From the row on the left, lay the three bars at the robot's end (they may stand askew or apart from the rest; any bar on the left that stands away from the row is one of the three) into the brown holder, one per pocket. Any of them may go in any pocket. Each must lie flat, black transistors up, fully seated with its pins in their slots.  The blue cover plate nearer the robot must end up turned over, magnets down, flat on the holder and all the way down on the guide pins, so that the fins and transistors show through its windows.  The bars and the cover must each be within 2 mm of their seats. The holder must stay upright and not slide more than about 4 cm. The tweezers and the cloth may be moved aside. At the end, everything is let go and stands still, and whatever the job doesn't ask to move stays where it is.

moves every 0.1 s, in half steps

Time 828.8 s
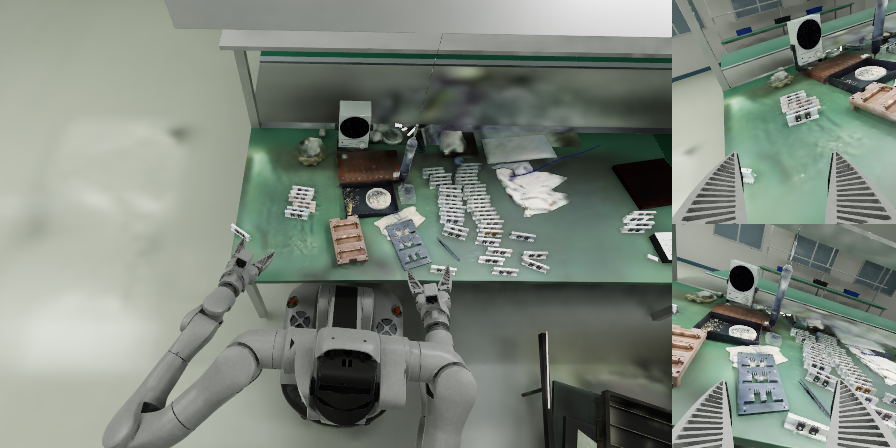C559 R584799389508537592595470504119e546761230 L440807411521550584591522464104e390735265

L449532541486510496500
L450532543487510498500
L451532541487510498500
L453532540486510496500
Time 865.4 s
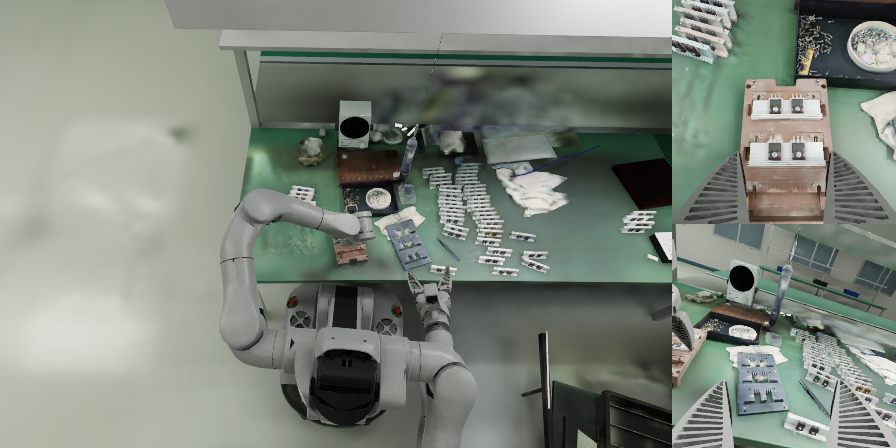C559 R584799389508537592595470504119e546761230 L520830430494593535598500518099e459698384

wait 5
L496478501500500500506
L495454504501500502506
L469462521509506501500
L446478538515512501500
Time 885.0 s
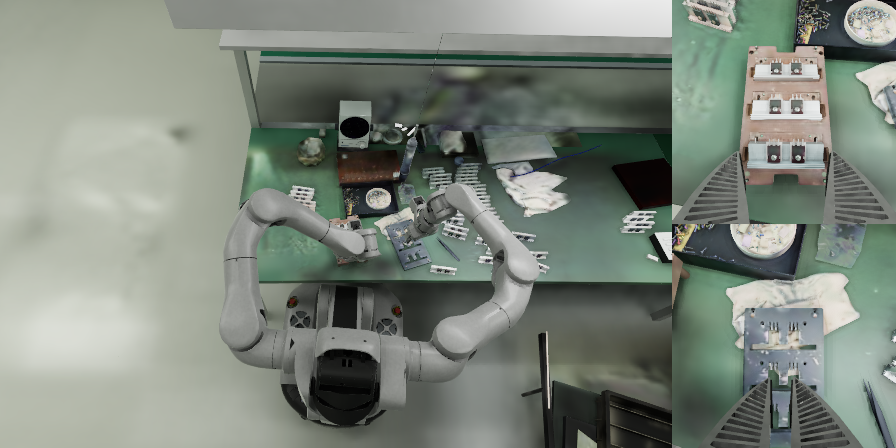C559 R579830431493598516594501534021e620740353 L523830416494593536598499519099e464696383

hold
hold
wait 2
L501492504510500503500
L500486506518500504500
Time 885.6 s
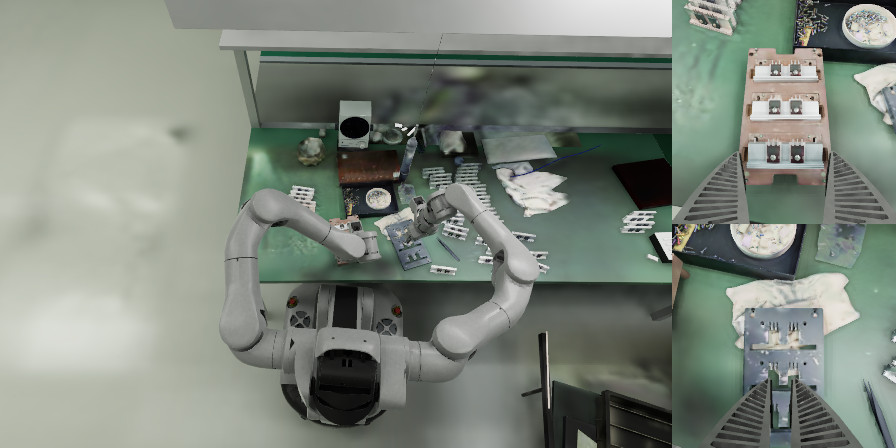C559 R579830431493598516594501534021e620740353 L523830416493592539598499519099e467696382

L498486507527502505495
L500488511532502508495
L503490508532502508494
L505490507530502506494
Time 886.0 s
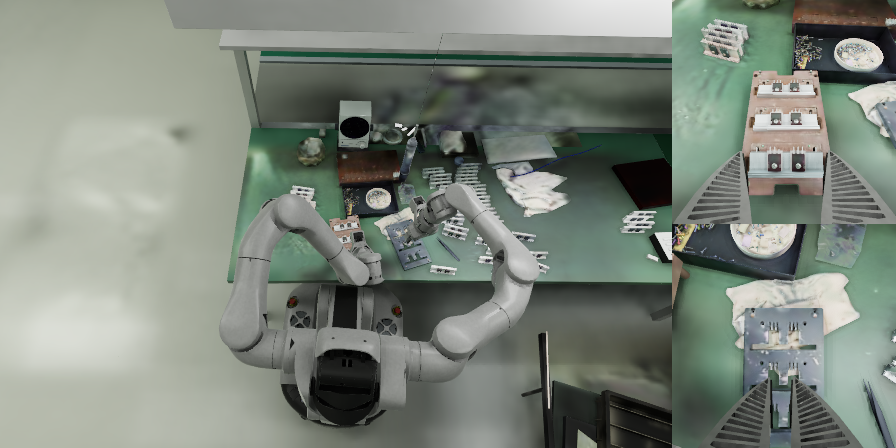C559 R579830431493598516594501534021e620740353 L522828418489581558598500518090e480697379

L503498503516502503494
L504504501506502500494
L501506502503500501494
L500508500500500500494
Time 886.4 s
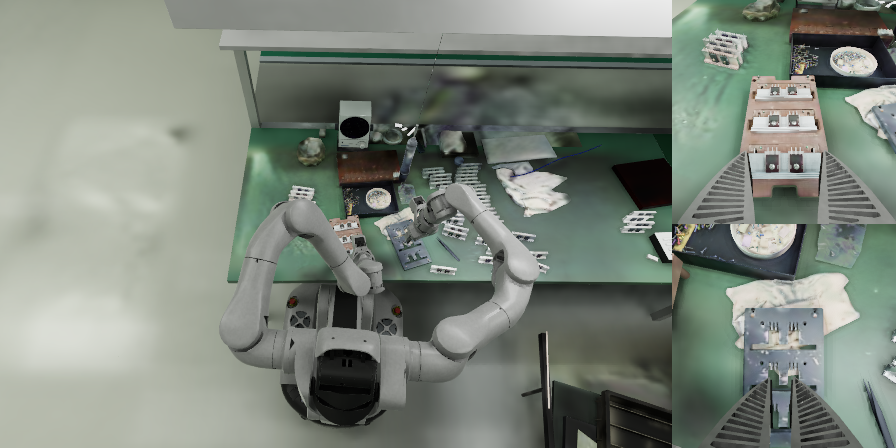C559 R579830431493598516594501534021e620740353 L523829418489578562598500517081e486698377

L498510501500498500494
L498508501500498500494
L499502503500500500494
L497500503501500502494
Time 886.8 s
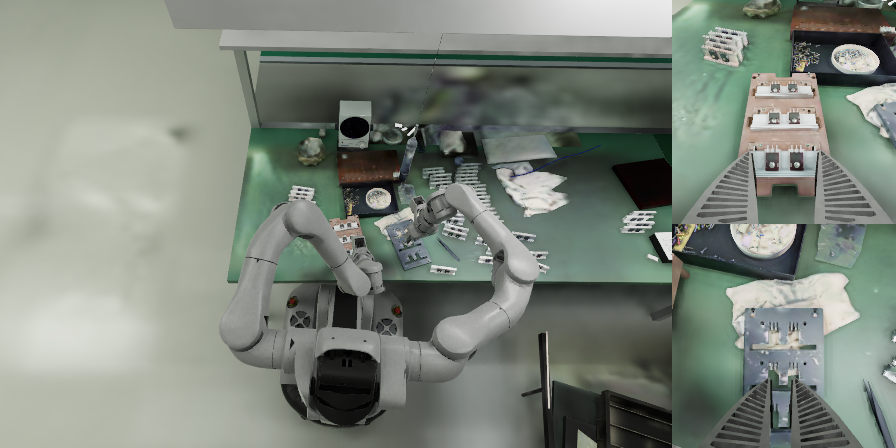C559 R579830431493598516594501534021e620740353 L523830418489578562598499518071e486699377

L499498503501500502494
L499498503500500500494
L499500503500500500494
L499500503500500500494
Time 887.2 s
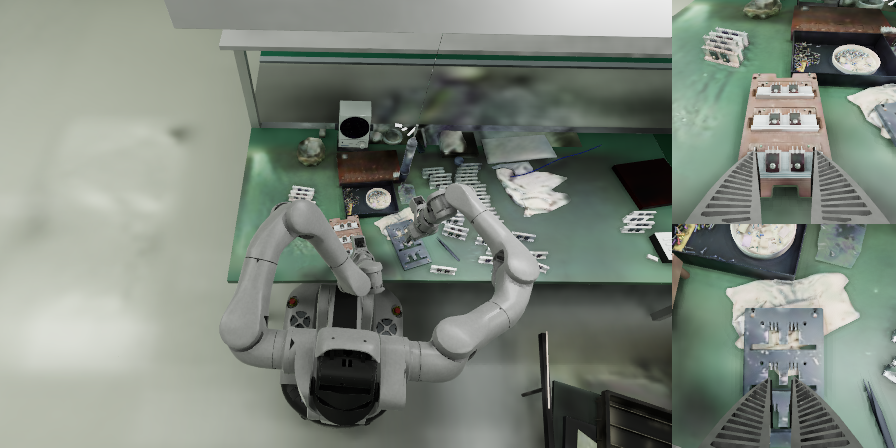C559 R579830431493598516594501534021e620740353 L523830418489578562598500518061e486699377

L500500500500500500494
L500498500500500500494
L500498500500500500494
L500500500500500500494
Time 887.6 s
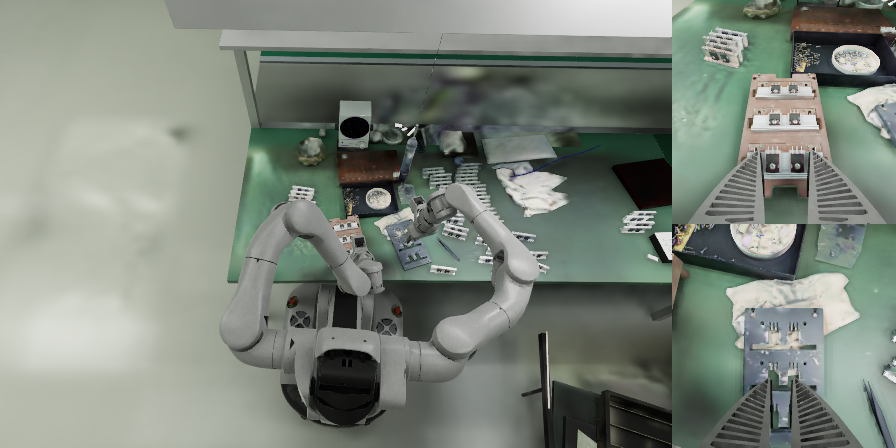C559 R579830431493598516594501534021e620740353 L523830419489578562598500518052e486699377

L500500500500500500494
L500500500500500500494
L500500500500500500494
L500500500500500500494
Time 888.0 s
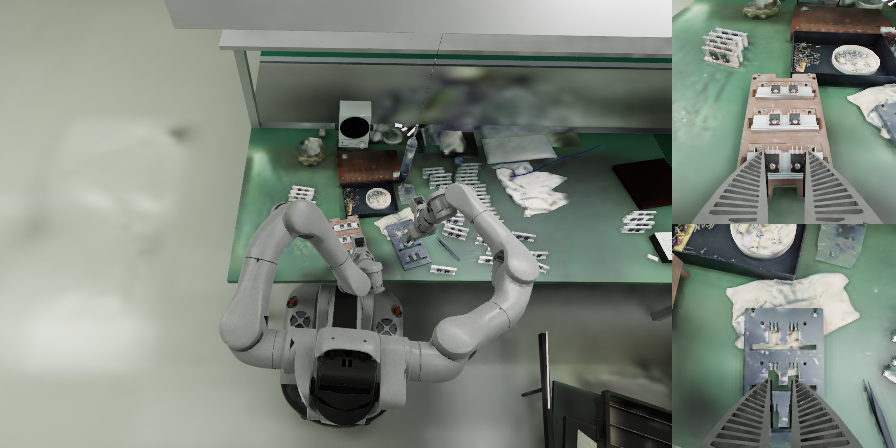C559 R579830431493598516594501534021e620740353 L523830419489578562598500518043e486699377

L500500500500500500494
L500500500500500500494
L500500500500500500495
L500500500500500500507
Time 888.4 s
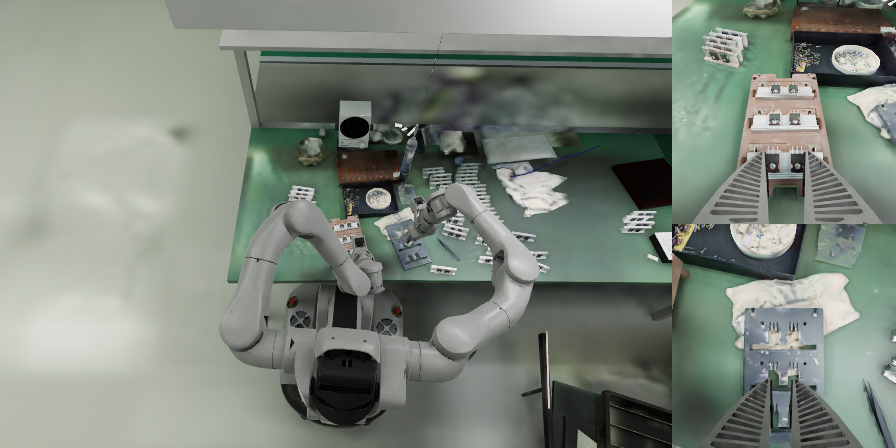C559 R579830431493598516594501534021e620740353 L523830419489578562598500518042e486699377

hold
hold
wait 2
L501498502496500499500
L499496503489500498500
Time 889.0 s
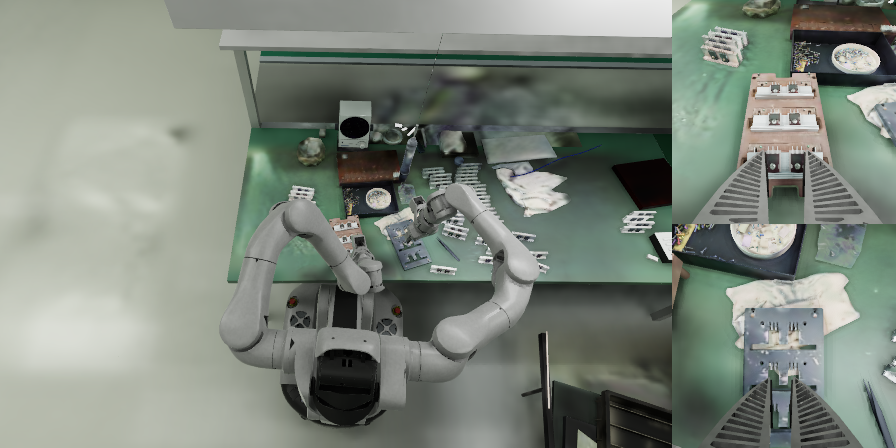C559 R579830431493598516594501534021e620740353 L523830419489579560598500518042e484698378

L499494503482500496500
L498494505477500495500
L498494507477498495500
L497494510477498495500e426498518
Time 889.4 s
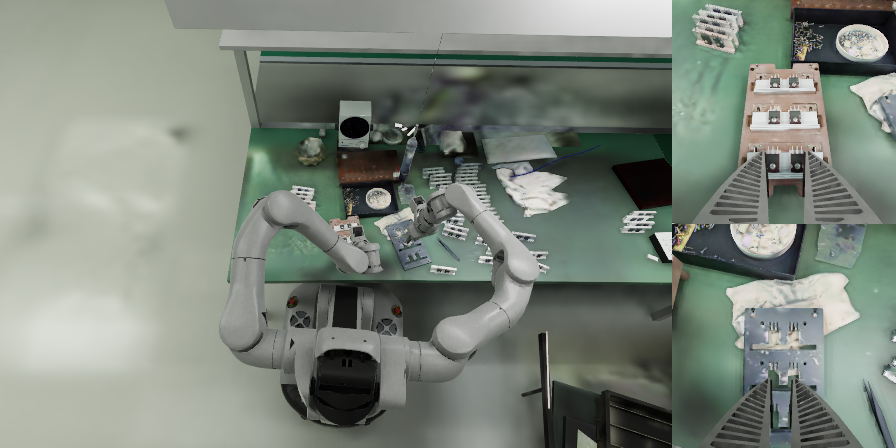C559 R579830431493598516594501534021e620740353 L523829419492588547598500517042e472695381

L499494509479498495500e429506517
L495500504479498495500
L496500501486500496500
L498500501491500499500
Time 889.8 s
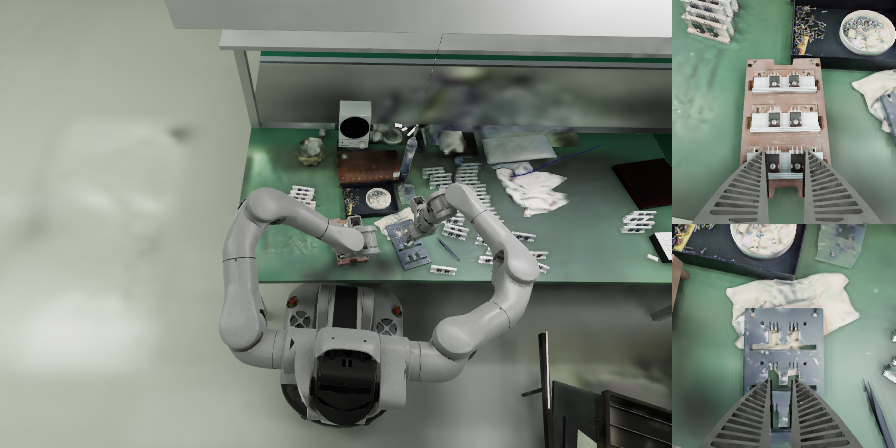C559 R579830431493598516594501534021e620740353 L523828420494593537598499517042e463695383

hold
L499500498
L498502494
L499502492
